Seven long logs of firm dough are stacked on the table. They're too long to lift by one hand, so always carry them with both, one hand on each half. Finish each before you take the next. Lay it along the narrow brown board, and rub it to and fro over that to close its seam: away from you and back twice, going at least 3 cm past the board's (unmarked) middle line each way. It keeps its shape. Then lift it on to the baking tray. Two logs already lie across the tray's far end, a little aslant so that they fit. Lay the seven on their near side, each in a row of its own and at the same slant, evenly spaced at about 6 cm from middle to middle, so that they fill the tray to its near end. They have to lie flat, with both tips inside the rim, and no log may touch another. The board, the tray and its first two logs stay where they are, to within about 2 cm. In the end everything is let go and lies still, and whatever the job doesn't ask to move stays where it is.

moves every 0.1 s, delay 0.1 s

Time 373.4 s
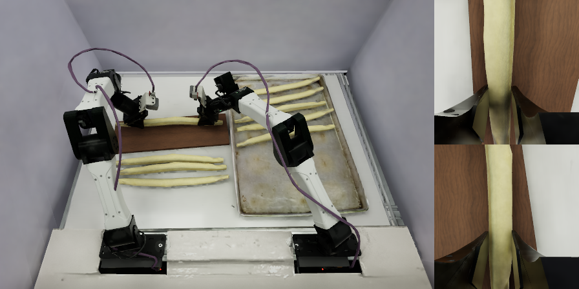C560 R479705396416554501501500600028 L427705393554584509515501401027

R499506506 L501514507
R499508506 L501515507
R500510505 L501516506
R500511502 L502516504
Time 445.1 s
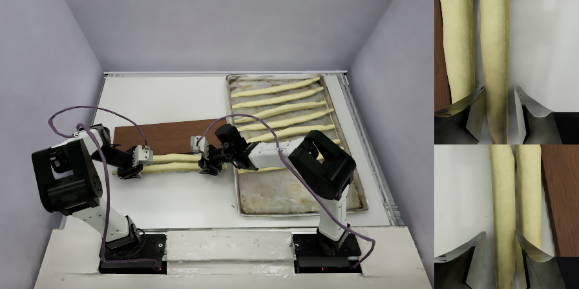C560 R482709346417555504503497600036 L430712343560579508514500401036

R502504493497498499500 L501501496
R502504493497498499500 L501501496
R501504493497498499500 L501501496
R501504493497498499500 L501501496
R501504493497498499500 L501501496
R502504493497498499500 L501501496
R502504493497498499500 L501501496
R501504493497498499500 L501501496
R501504493497498499500 L501500497
R501504493497498499500 L501500497
R501504493497498499500 L501500497
R502504493497498499500 L501500497
R502504493497498499500 L501500497
R501505495497498499500 L501500498
R501505498497498499500 L501500500
R501506501497498499500 L500500502
R500506503497498499500 L500499503
R500505503497498499500 L500499503
R501504503497498500500 L500500504
R501504502 L500500506
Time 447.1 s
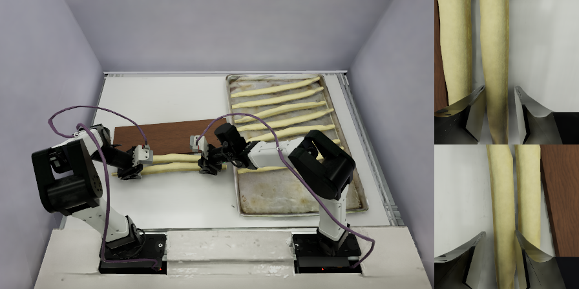C560 R482709346417556503503498600036 L430712342560579507515498401036

R501504502 L499500507
R501504502 L499500506
R501504502 L499500506
R501504502 L499500506503501500500
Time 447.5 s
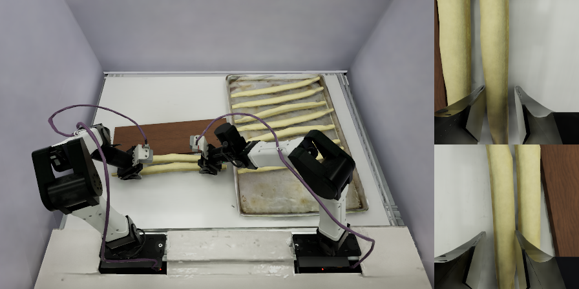C560 R482709346417556503502498600036 L430712342561579506515496401036

R501504501 L499500506503501500500
R501504501 L499500506503501500500
R501504502 L499500506503501500500
R501504502 L499500506504501501500
R501504502 L499500506504501501500
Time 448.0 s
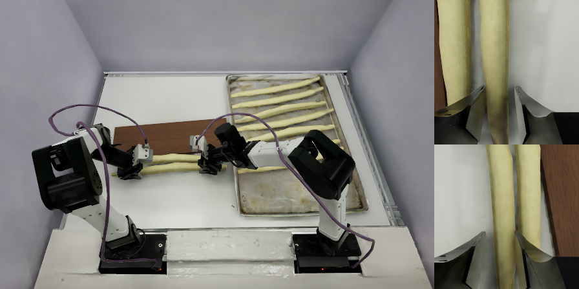C560 R482709346417556503502498600036 L430712342561579506515495401036

R501504502 L499499506504500501500
R501504501 L499499506503500501500
R501504502 L499499505503500501500
R501502499 L499499503503500501500
R501500497 L500499501503500501500
R501500494 L500499499503500501500
R502500492 L500499497503500501500
R502500490 L500498495
R502500487 L500498493
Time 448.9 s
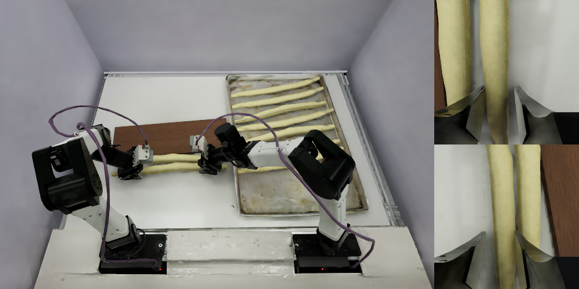C560 R482709346417556503502498600036 L430712342561579507515497401036

R502500485 L500498492
R503500484497498500500 L500498491
R503500483497499499500 L500498490
R502501482496499499500 L500498490
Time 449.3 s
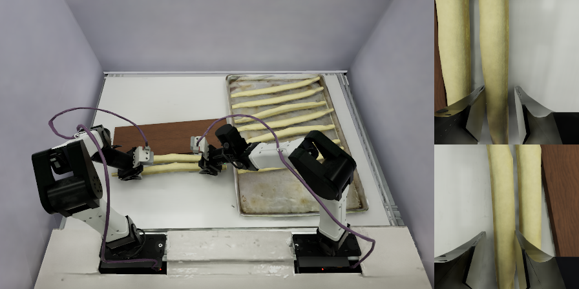C560 R482709345417555504503497600036 L431712342560579509515500401036

R502501484496498499500 L501498490
R502501486496498499500 L501498490
R502501486496498499500 L501498490497499499500
R502501487496498499500 L500498490497499499500
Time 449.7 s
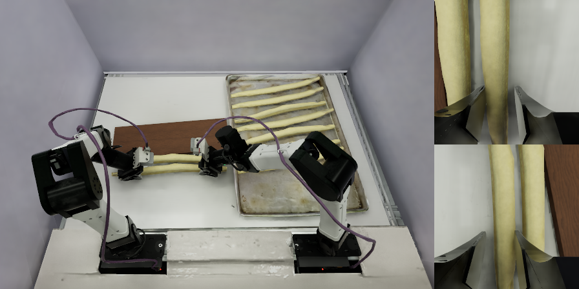C560 R483709344417555504503496600036 L431712342560579509514501401036

R502502490496498499500 L500498492497499499500
R501502493496498499500 L501498494497499499500
R501503496496498499500 L501498496497499499500
R501503498496498499500 L500498498497499499500
R501503498496498499500 L500498499497499499500
R501503498496498499500 L500498499497499499500
R501503498496498499500 L500498500
R500503498496498500500 L500498500
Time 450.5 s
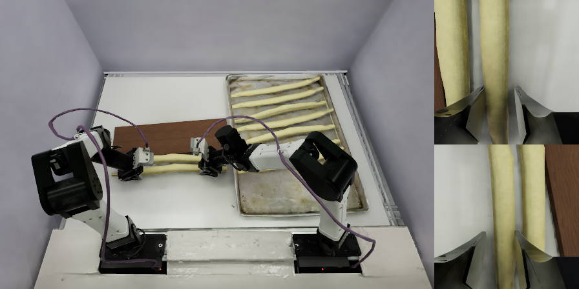C560 R483709344417555504503497600036 L431712341560579509514500401036

R500503498496498500500 L500498500
R500503499497498500500 L500498501
R500503498497498500500
R500503498497498500500 L500499502
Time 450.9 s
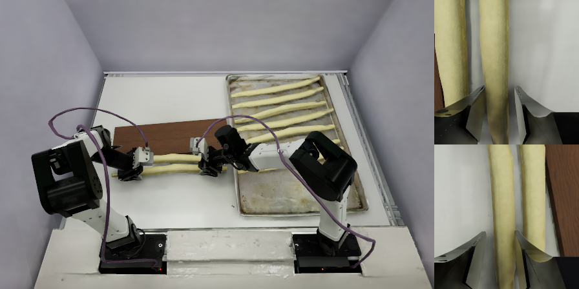C560 R483709344417556504503497600036 L431712341561579507514498401036

R500503499497498500500 L499499502
R501503499497498500500 L499499502
R500503499497498500500 L499499503
R500503499497498501500 L500499503
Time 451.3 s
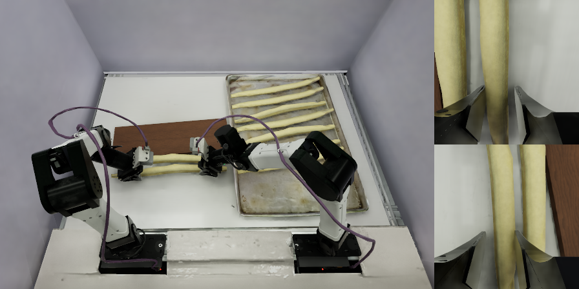C560 R482709344417556503503498600036 L431712341561579506515497401036

R500503499497498501500 L500499503
R500503499498498501500 L500499503
R501503499 L499499503
R501505499498498501506 L499499503502500500507
R500507500498498501506 L499499503502500500507
R500507500498498501505 L499499504502500500506
